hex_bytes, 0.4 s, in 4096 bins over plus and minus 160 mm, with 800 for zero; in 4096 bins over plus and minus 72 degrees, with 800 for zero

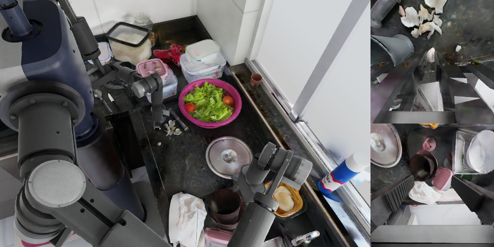R 186 850 278, 0 100 0, 32 0 -95, 73. L -134 1012 696, -9 99 6, 7 6 -100, 15. Camera 1068, 0 82 58, 100 0 0

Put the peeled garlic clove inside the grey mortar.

8008008008008008000077E76984E47F17E3849E1C
